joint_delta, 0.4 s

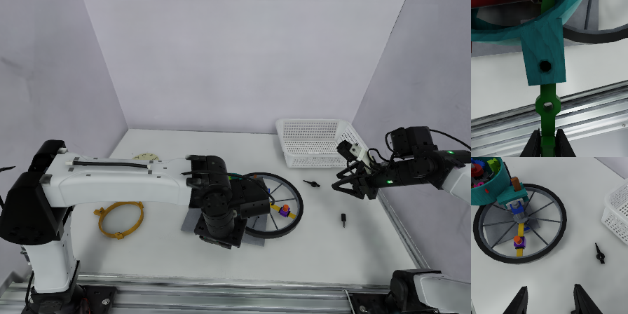R joints 5 60 51 -45 -35 -39, 256 -281 210, 42 61 -67, 82 -57 0, 44. L joints -78 109 97 -73 -9 -62, 105 31 152, 17 -5 -98, -28 -96 0, 10. Camera -174 11 666, 75 0 -66, 2 -100 2

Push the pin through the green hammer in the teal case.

R500500500500500500499 L522519527493496525490
